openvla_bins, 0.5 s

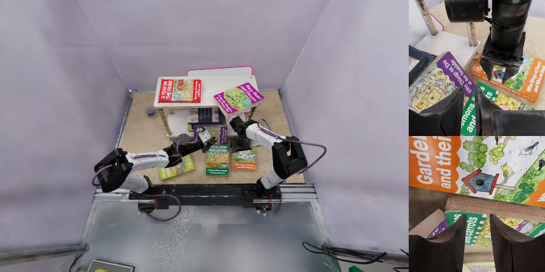R 171 78 980, 7 45 89, 14 88 -45, 28. L 52 17 859, 87 -37 33, 47 81 -34, 15. Camera 952, -1 -49 -87

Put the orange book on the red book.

127 127 128 129 127 129 80 128 128 127 128 128 127 42
